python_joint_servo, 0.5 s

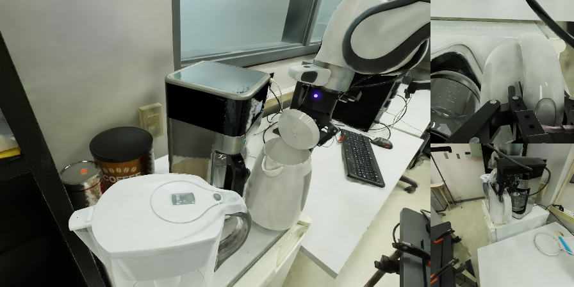R joints 18 2 -23 -131 14 134 -94, 521 -13 328, 3 15 -99, -99 16 0, 33. Camera 430 525 650, 46 -70 -55, -80 -59 7
arm.servo_j([0.318, 0.040, -0.403, -2.290, 0.244, 2.335, -1.633])
arm.gripper.move(0.033)

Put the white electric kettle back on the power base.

arm.servo_j([0.288, -0.082, -0.419, -2.402, 0.241, 2.379, -1.506])
arm.gripper.move(0.000)
